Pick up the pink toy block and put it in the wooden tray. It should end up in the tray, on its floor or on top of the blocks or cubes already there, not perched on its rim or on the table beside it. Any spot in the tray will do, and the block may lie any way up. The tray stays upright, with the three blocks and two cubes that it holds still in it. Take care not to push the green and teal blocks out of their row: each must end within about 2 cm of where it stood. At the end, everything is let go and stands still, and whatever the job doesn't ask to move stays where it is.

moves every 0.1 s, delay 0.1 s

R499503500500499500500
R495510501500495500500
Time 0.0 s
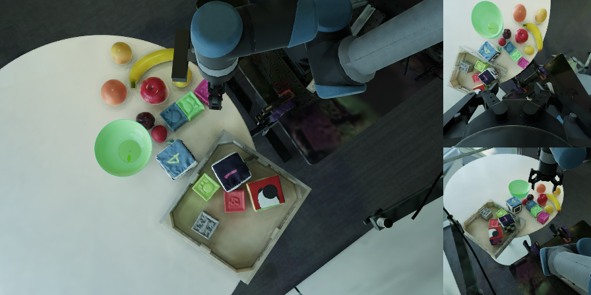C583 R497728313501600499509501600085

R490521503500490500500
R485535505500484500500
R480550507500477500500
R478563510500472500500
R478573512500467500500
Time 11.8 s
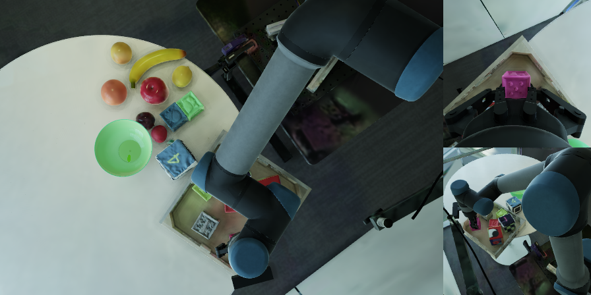C583 R511787221500600500403500475042

R499520502
R499517502
R499514502
R499510502500501500532
R499506502500501500532
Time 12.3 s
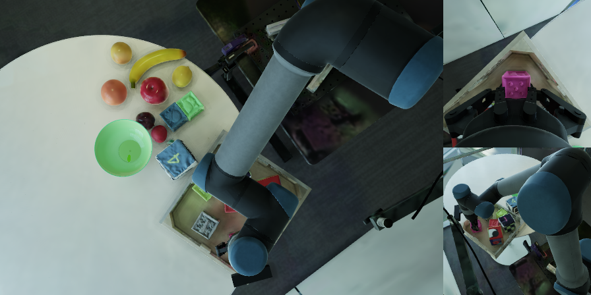C583 R511792221500600500403500475042

R499504502500501500532
R499502502500500500532
R499502502500500500526
R499501502500500500511
hold
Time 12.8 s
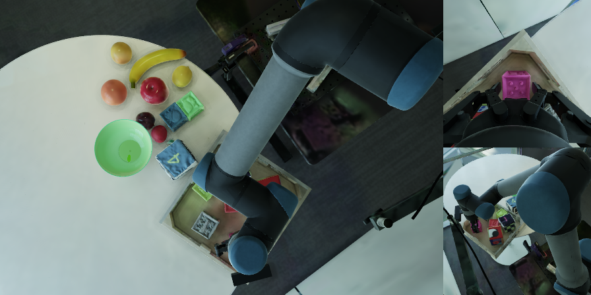C583 R511793221500600500403500475073

hold
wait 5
R501485499
R501471499
R500451499
R500435499
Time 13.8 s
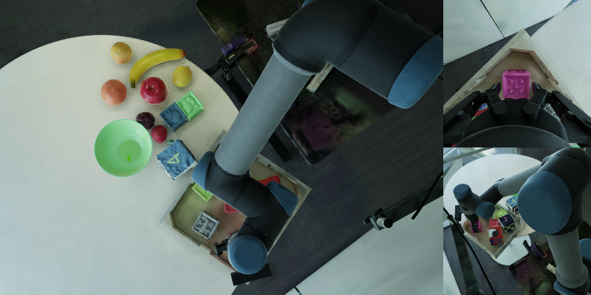C583 R511791222500600500403500475073

R500429499
R501428499
R501445499
R501462499
R501478499
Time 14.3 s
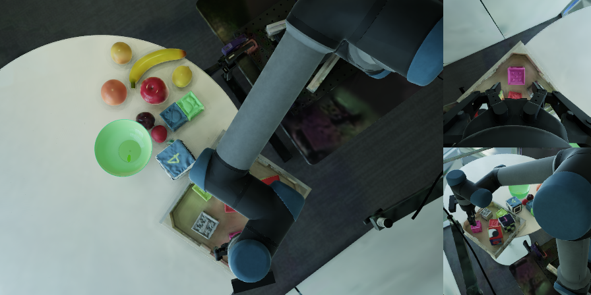C583 R511773222500600500403500475073

R501488499
R501494499
hold
R500502500
R500504500
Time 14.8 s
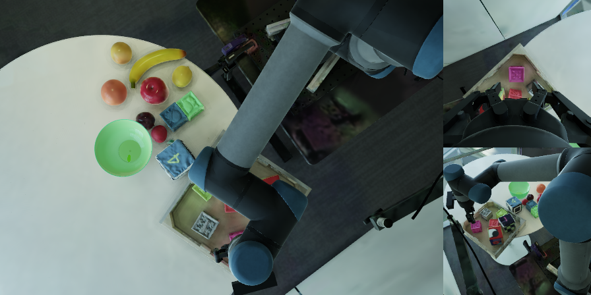C583 R511768221500600500403500476073

R500504500
R500504500
R500504500
R500504501
R500503501
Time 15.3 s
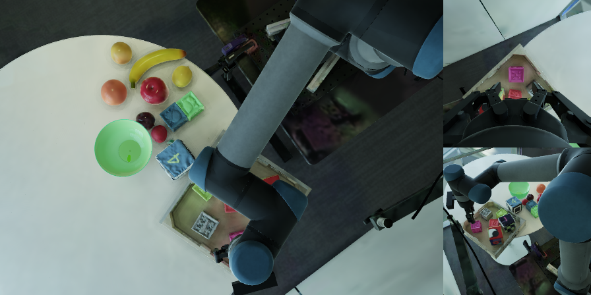C583 R511768221499600499403499475073

R500502501
hold
hold
hold
hold
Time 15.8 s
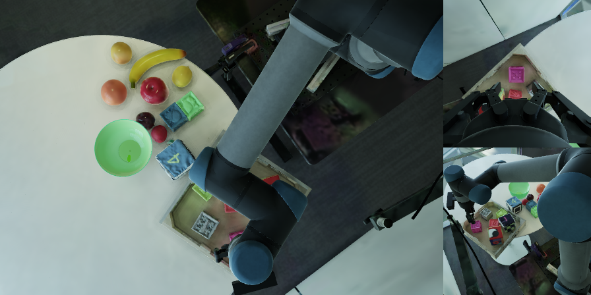C583 R511769221500600500403500475073

hold
hold
hold
hold
hold
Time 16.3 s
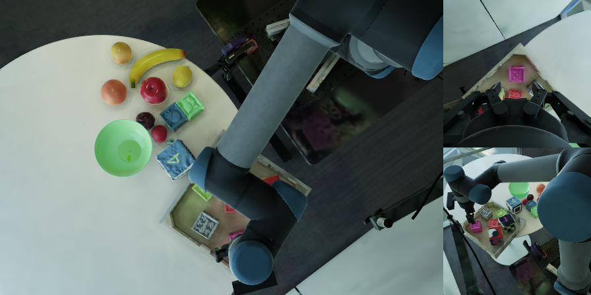C583 R511769221500600500403500475073

hold
hold
hold
hold
hold
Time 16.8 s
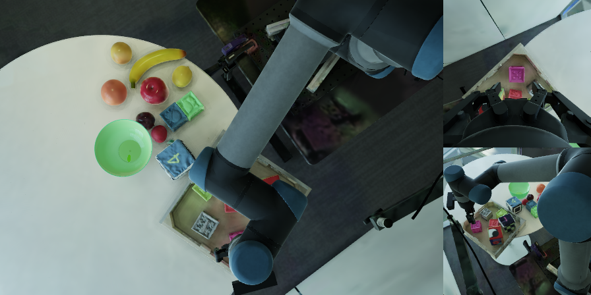C583 R511769222500600500403500475073

done
